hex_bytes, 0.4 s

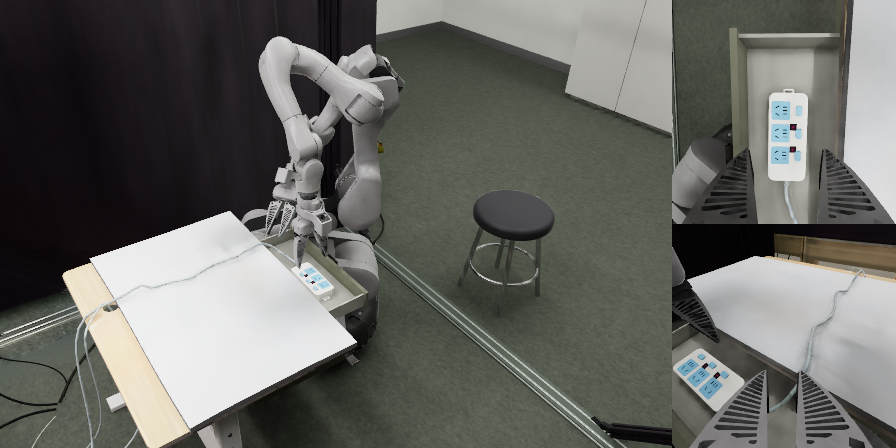R -205 1144 1626, -29 65 -70, -92 0 38, 37. L -79 1168 1510, 1 100 0, -81 1 -58, 91. Base. Camera 1187, 0 56 83, 100 0 0

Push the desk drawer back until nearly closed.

4565BD4DB9F268C5FCEAF7F98435EA7E07FF80834C800800800
